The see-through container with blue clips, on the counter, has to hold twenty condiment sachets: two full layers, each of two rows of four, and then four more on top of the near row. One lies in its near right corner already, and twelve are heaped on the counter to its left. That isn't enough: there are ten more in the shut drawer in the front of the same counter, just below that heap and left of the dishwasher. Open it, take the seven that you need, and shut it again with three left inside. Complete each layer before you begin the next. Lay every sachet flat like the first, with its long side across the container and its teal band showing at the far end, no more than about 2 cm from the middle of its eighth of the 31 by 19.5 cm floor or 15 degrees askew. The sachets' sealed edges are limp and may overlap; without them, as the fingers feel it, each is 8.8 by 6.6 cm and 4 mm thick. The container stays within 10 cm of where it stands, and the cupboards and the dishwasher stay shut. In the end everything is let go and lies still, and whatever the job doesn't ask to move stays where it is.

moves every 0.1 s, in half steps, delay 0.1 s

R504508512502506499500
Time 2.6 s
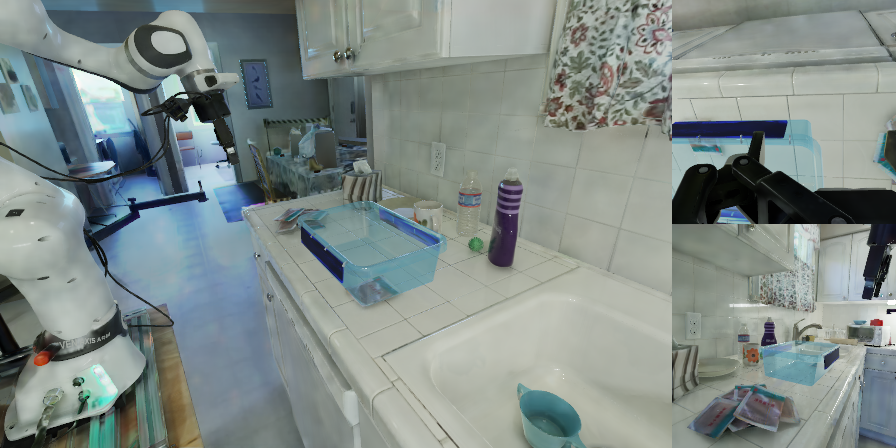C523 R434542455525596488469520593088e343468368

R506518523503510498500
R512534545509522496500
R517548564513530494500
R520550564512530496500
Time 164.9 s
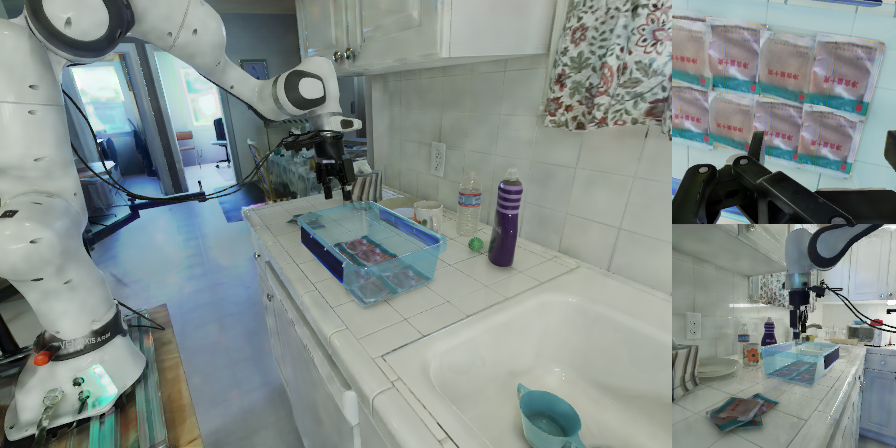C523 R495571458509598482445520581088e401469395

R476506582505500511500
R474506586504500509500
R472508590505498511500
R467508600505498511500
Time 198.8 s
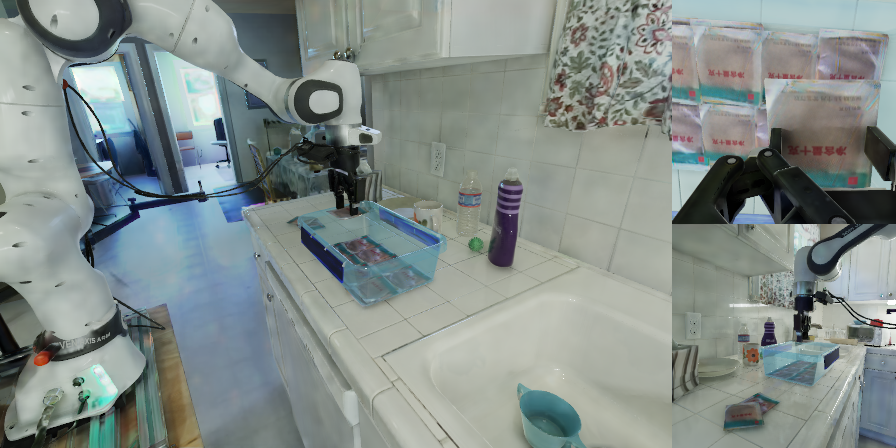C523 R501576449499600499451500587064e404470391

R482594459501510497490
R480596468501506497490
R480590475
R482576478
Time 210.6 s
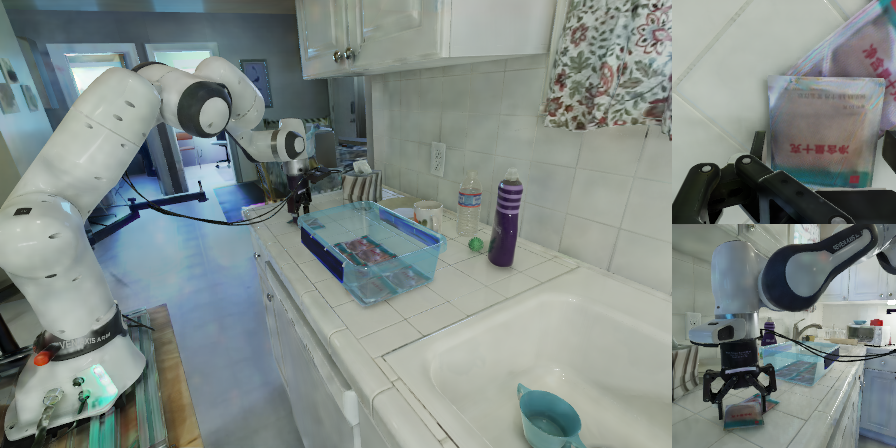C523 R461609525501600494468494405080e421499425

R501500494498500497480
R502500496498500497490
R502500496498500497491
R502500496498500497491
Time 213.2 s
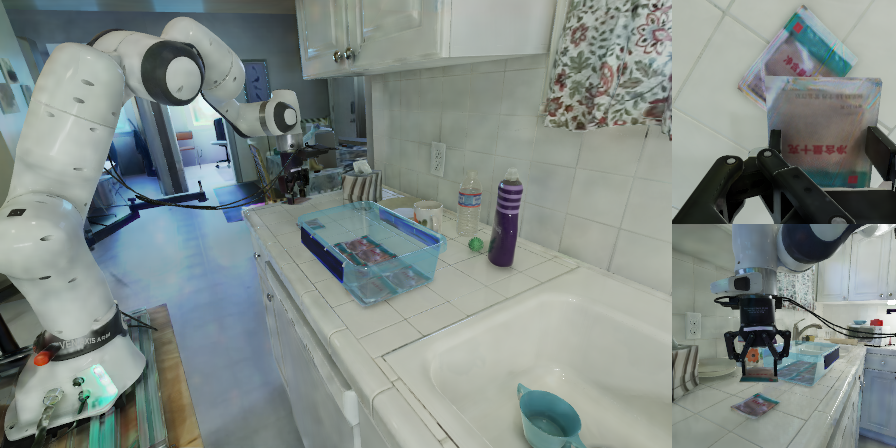C523 R460588516502600494451495413065e414485415

R501500504
R501500504
hold
hold
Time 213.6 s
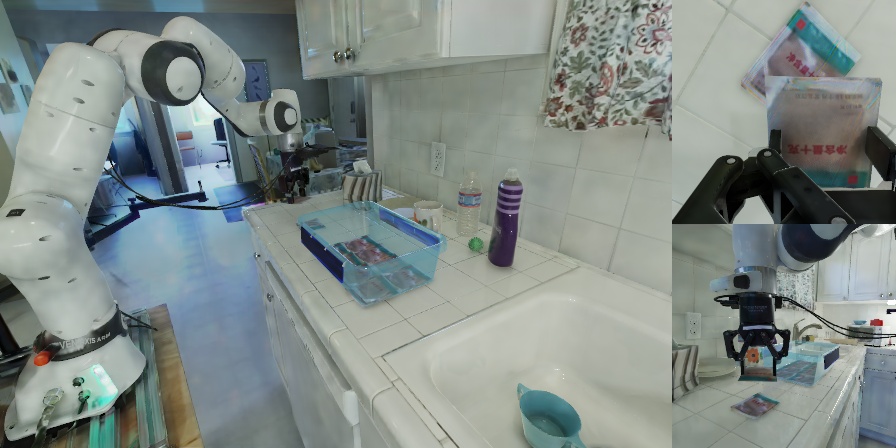C523 R460587516502600495451496413065e414484415

hold
hold
R504498495501506502490
R508496490503512501490
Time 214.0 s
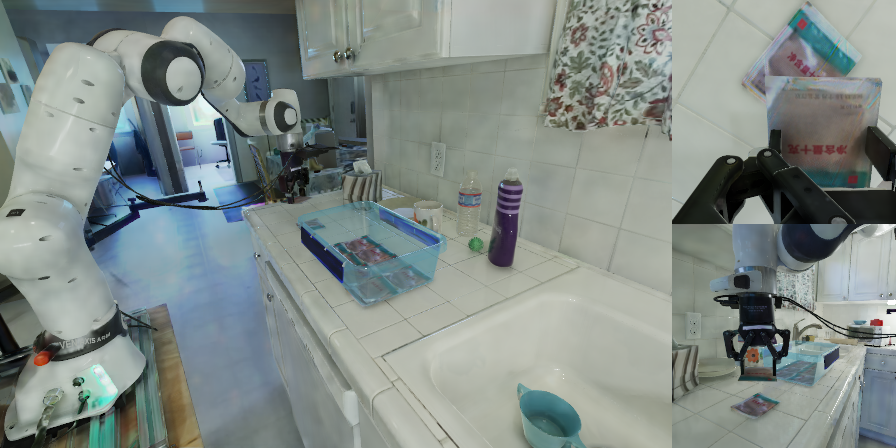C523 R460587516502600495452496413065e414484415

R515486475503526501490
R521476464504540499490
R525468451504550499490
R526464446506554498490
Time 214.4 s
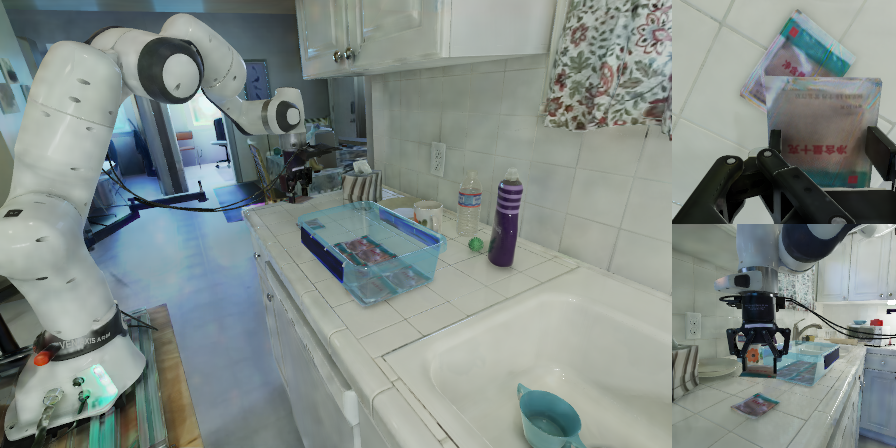C523 R462586514499600497442497419065e414483413

R526462443504556499490
R525464441504558499490
R523464442504558499490
R523464442504558502490
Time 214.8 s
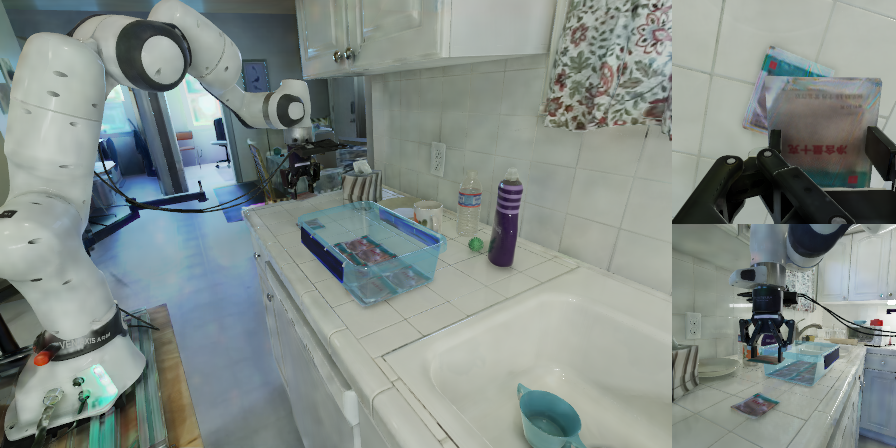C523 R467581507498600501422499437065e411479407

R522466441504558502490
R523466442504560502490
R525470441502560503490
R523472442502558503490
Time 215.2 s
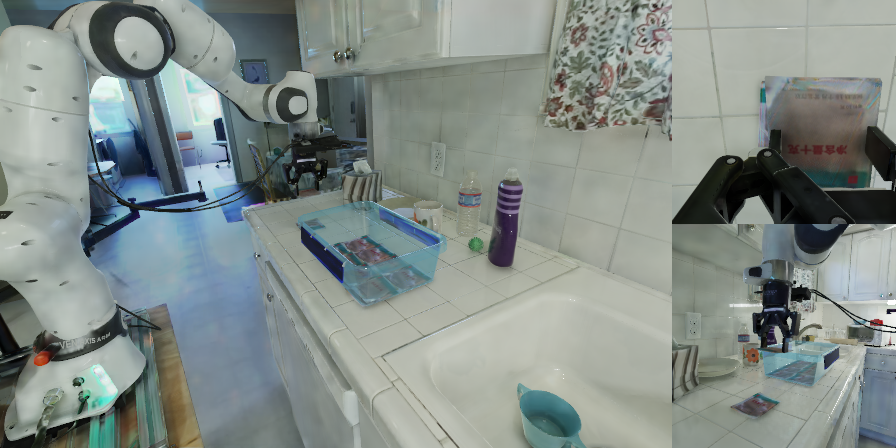C523 R471576500496600505408498461065e408475402

R525476441502558503490
R525478441503558505490
R525482441502558506490
R525486441502558506490
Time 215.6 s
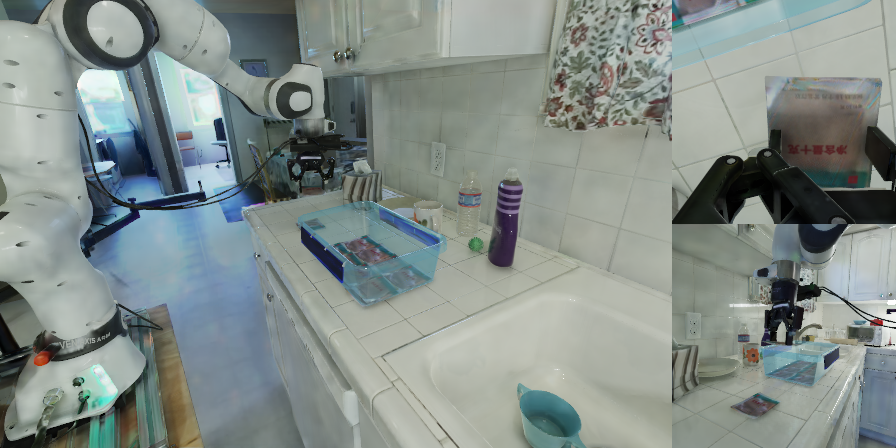C523 R476572491494599509401495489065e405472398

R525490441502558506490
R523492442503558508490
R523494442501558509490
R523496442501556509490
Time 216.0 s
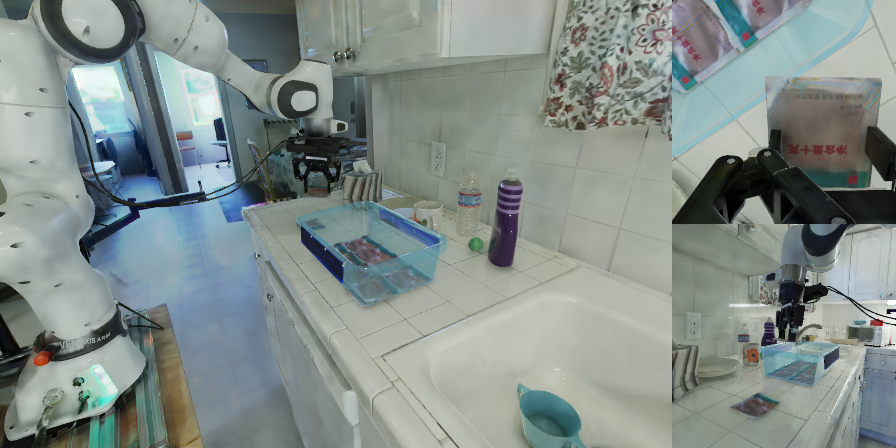C523 R481571483493599513402491517065e403470395

R525496444500556510490
R525498444500556510490
R525496444501556512490
R524496447501556512490
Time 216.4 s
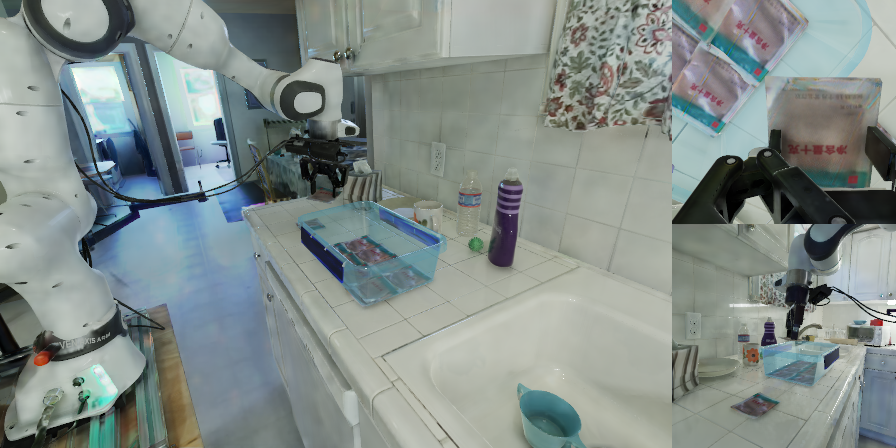C523 R486571474492598516411485543065e402469393

R524496447499556513490
R524496447499556513490
R524500447500556514490
R521500446499556516490
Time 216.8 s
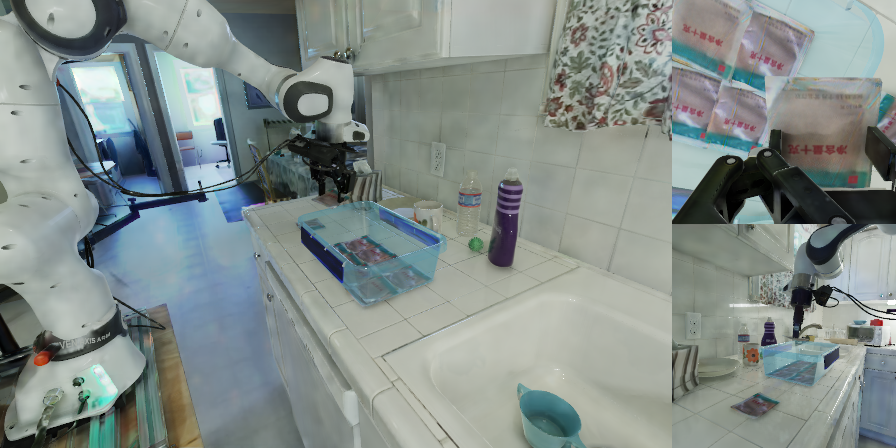C523 R491571466490597520427479565065e402469390

R520510448499556516490
R516516450500556517490
R502544464499540513490
R491568477498526508490
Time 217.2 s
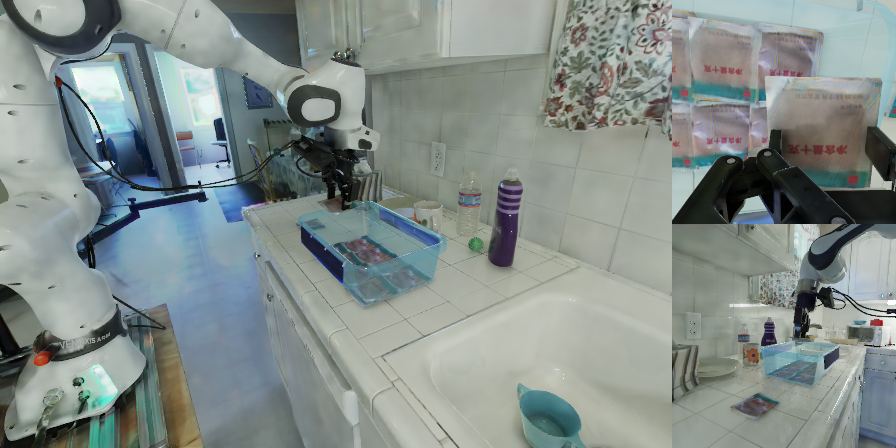C523 R496573457489596524449474582065e403469389

R482584488496514505490
R476594504496508505490
R475594513498506504490
R476586521
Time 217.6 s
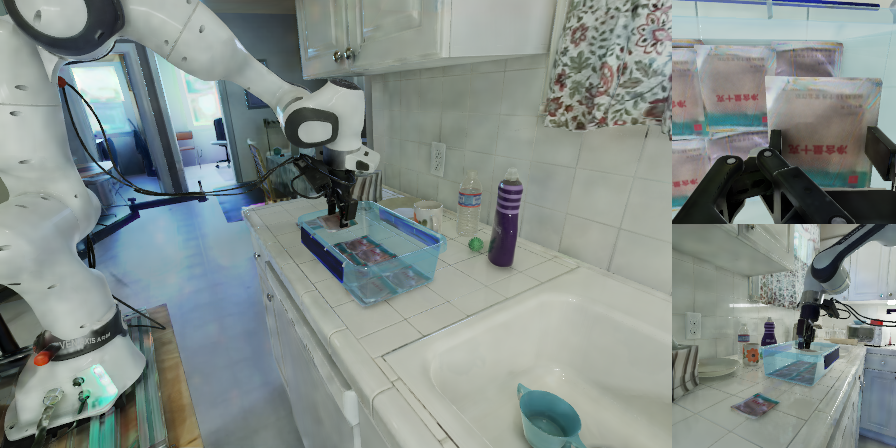C523 R494584454489596525456473586064e405469389

R478574525
R484548523
R488538521
R490532521
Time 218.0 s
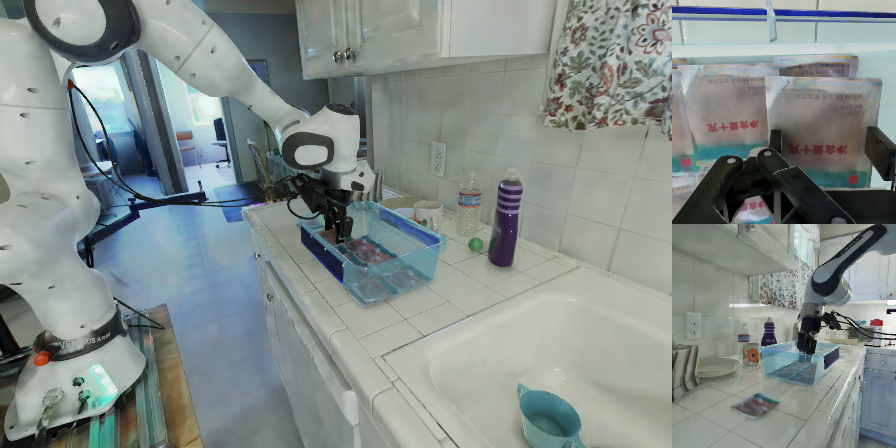C523 R491595455489596524457473586064e408471390

R490532521
R490532521
R490530521
R492526520
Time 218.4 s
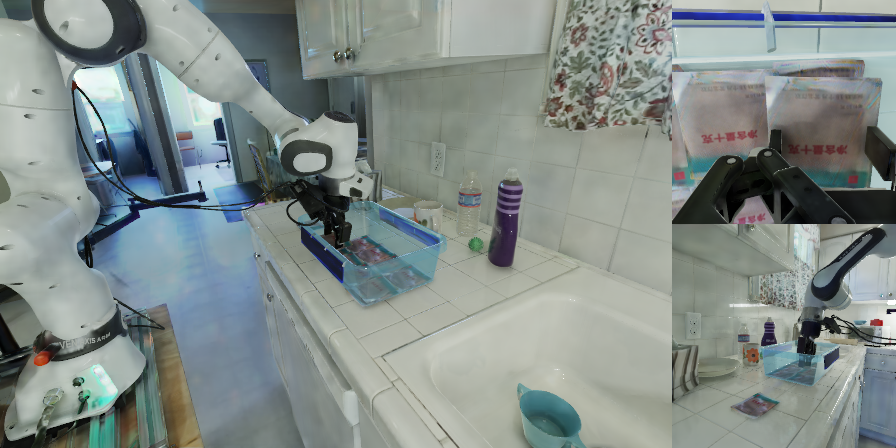C523 R490599455489596525457473586064e409472391

R492526520
R492524520
R492522520
R494516519
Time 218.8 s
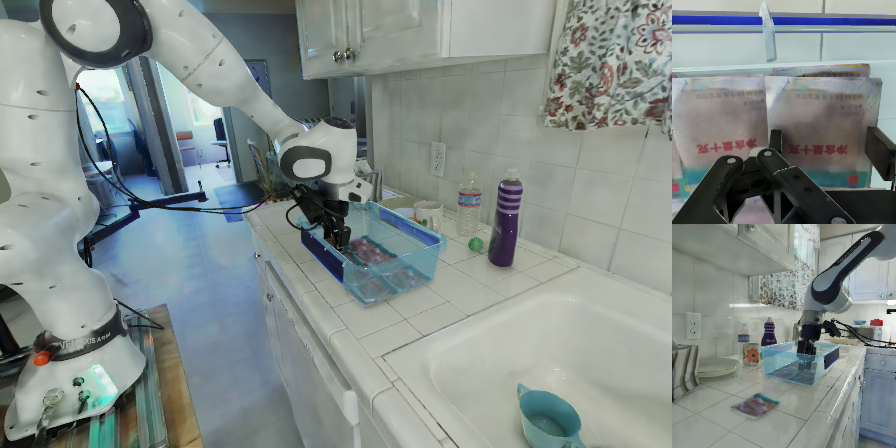C523 R489602456489596524458473586064e410473391

R495512518
R497508517
R497506517
R497506517
R497506517
R497506514
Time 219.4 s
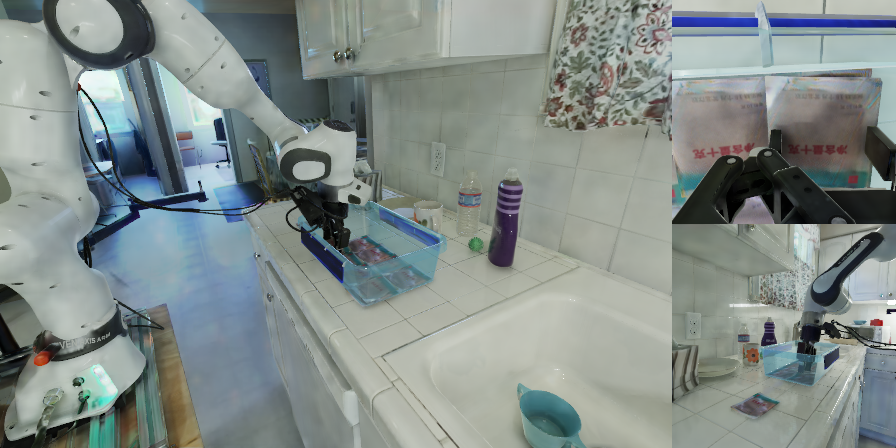C523 R489603456489596524457473586064e411473392

R501504512
R503502508
R506500505
R506498501
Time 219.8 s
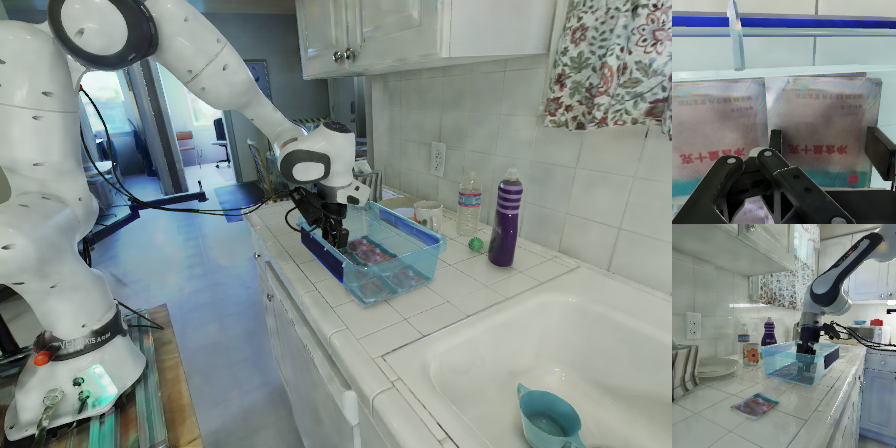C523 R488604458488596524457473586064e412473392

R504498499
hold
hold
hold
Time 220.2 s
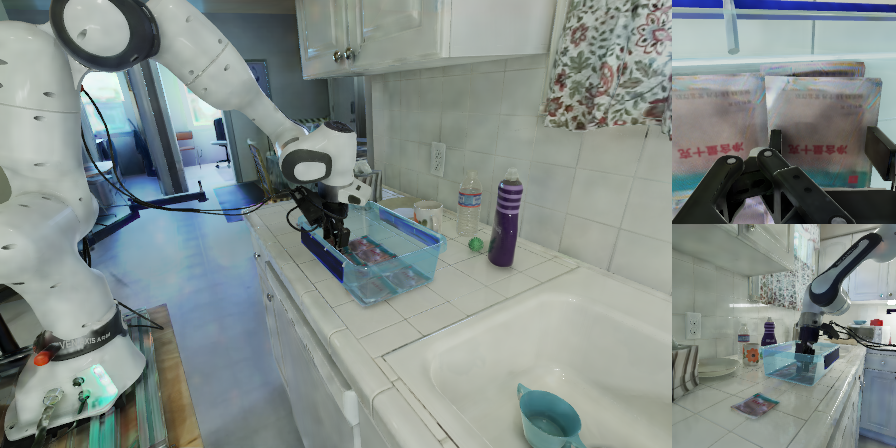C523 R489603459489596525458473586064e412474392

R498500497
R498500497
R498500497
R498500497
R498500497
R498500497
R498500497498498501514
R498500497498498501508
R501500497499498498507
hold
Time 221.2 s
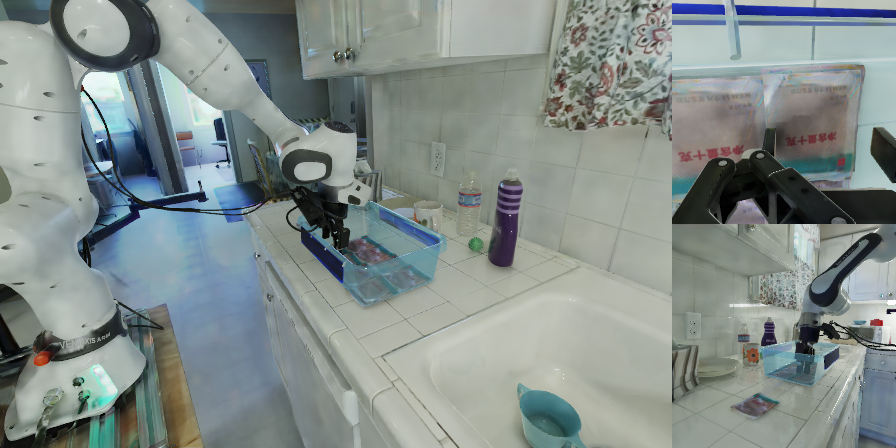C523 R488604458488596524458473586072e412474392

hold
hold
hold
hold
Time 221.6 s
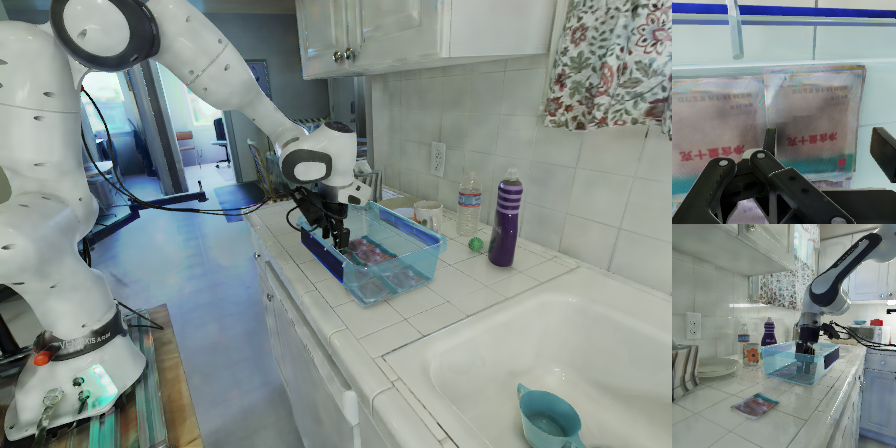C523 R488604458488596524457473586071e412474392

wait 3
R503482498
R508464494
R517422486
R524386479
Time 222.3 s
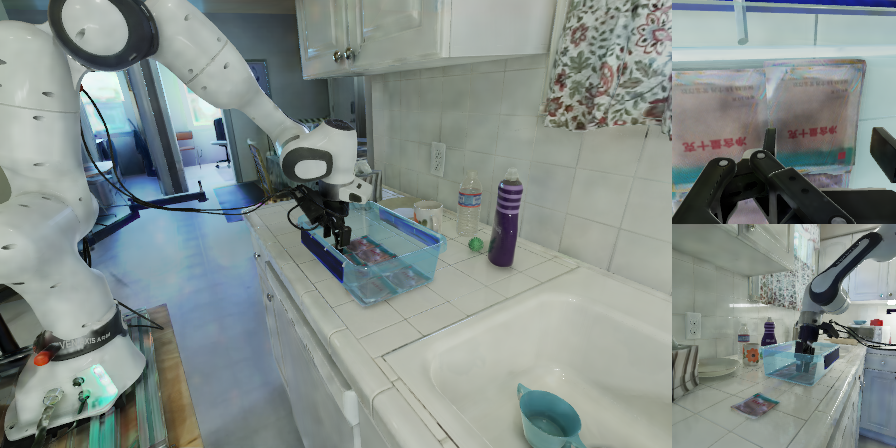C523 R490601458489596524457474586071e411473392

R527356476
R530342477
R512366504496514505517
R494394531493526507517
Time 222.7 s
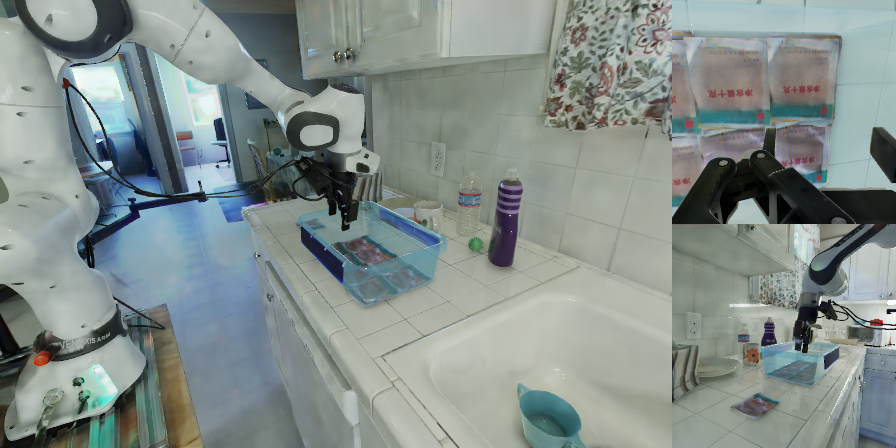C523 R495582456490596524457474586073e405470390

R475440556488538511514
R462474572487544514505
R455494580487550514500
R455502580486552512500
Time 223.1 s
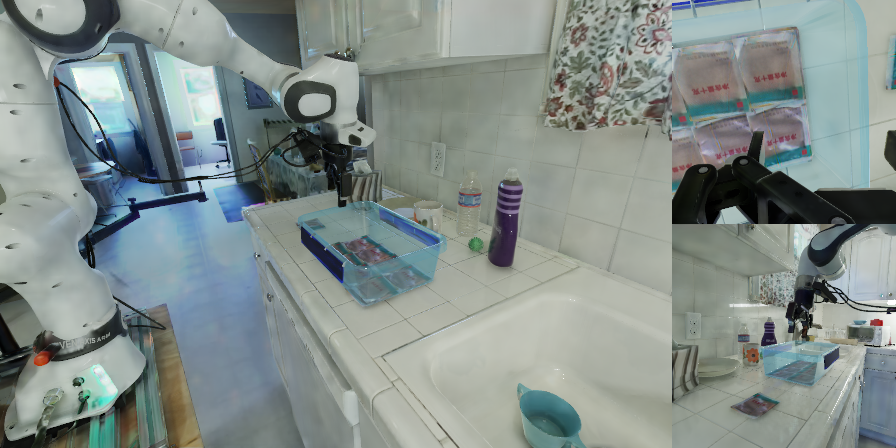C523 R493570463492597522474477594088e401468390

R460504579486554512500
R465506580487554509500
R468508580488556508500
R469508582488556508500
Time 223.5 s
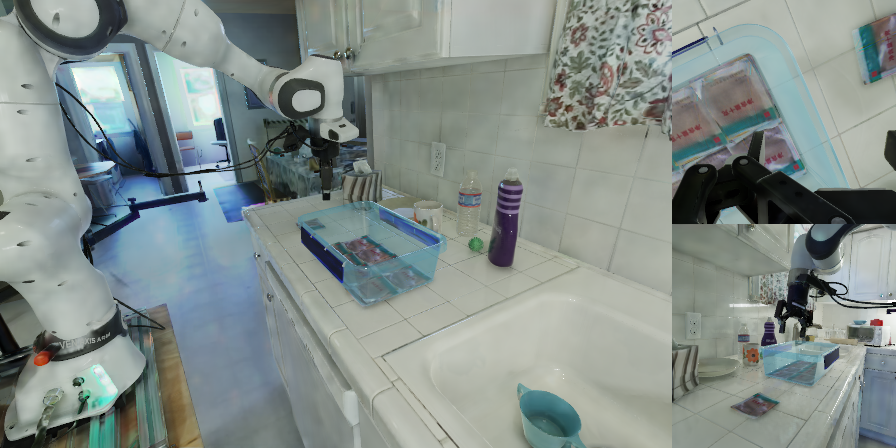C523 R486570474493598517501483599088e400469393

R470514584488556508500
R470518587490556507500
R470528584490556507500
R471538581489556505500
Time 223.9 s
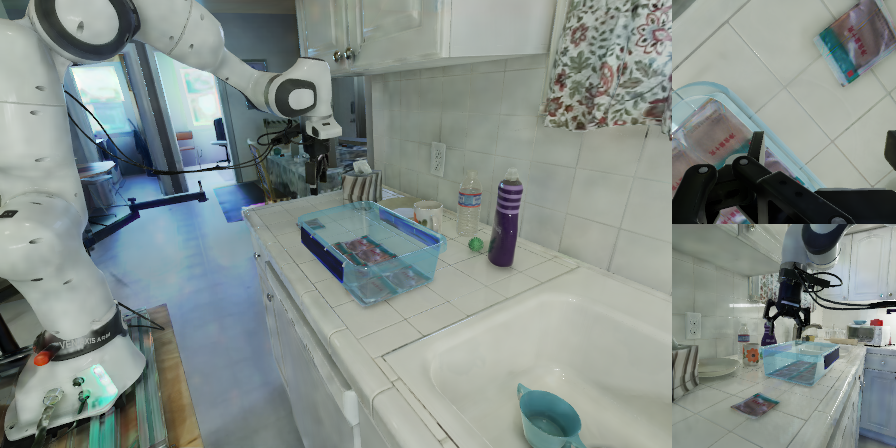C523 R481570486495599513529489595088e401470398

R475550576489556505500
R480560572491556504500
R482570566492556503500
R486576561492556503500
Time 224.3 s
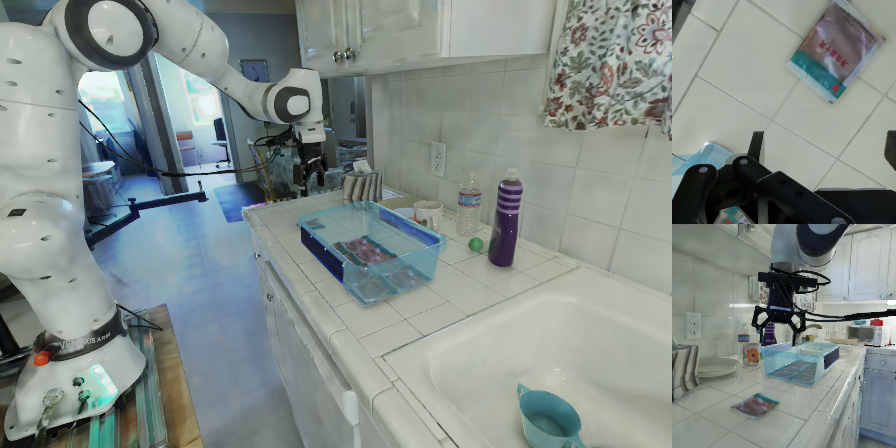C523 R475576496496600508554495584088e404473403

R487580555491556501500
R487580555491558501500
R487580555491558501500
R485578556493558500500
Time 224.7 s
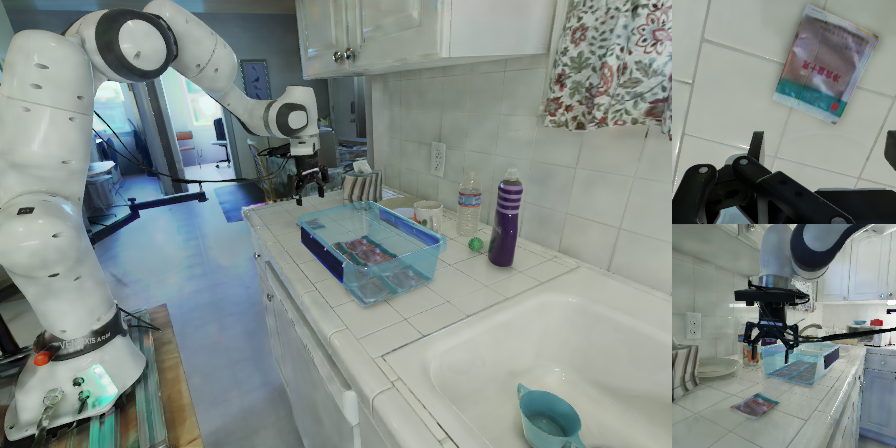C523 R472587503498600504576499565088e407478410

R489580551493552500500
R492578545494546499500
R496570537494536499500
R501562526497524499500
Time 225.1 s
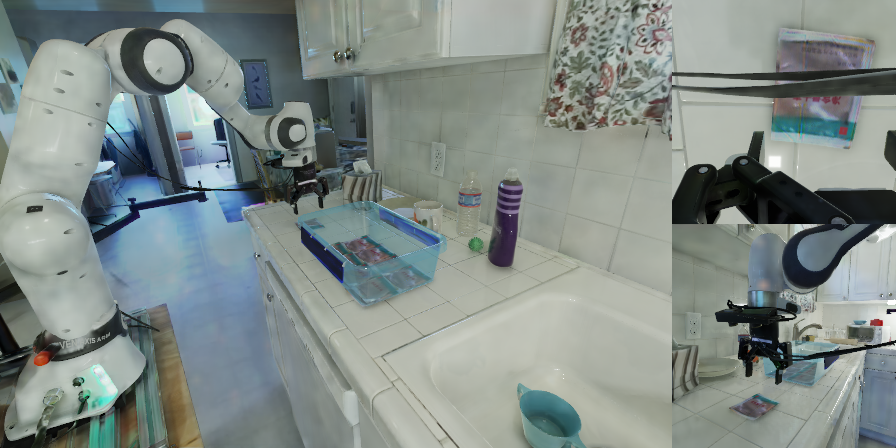C523 R469597509500600500590500544088e409483417

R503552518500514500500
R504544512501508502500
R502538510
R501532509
